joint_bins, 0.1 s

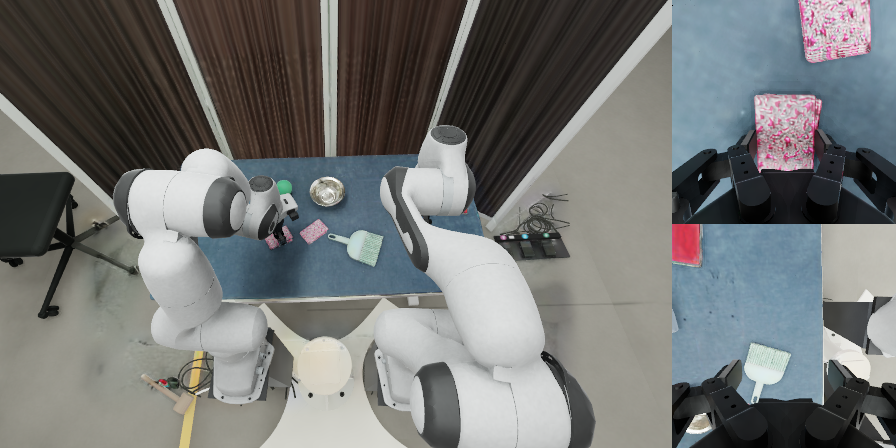R joints 0 -42 1 -154 -1 112 44, 320 -251 300, -3 -2 -100, -100 -2 3, 85. L joints -2 12 -6 -155 5 167 1, 393 191 20, 0 0 -100, -85 -53 0, 57. Camera -158 -40 1133, 48 2 -88, 4 -100 0

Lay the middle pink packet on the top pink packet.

128 128 128 128 128 128 128 255 127 123 127 127 126 124 127 119
